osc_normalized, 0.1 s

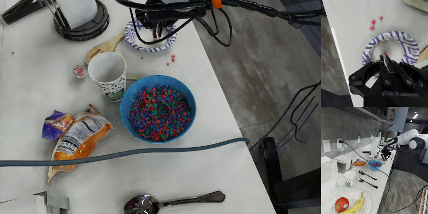R 693 -341 29, 10 -5 -99, 95 29 9, 13. Camera 655 169 539, 2 -46 -89, -100 -6 1

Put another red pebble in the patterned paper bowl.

[0.002, 0.003, 0.001, 0.000, 0.000, 0.000, 0.71]
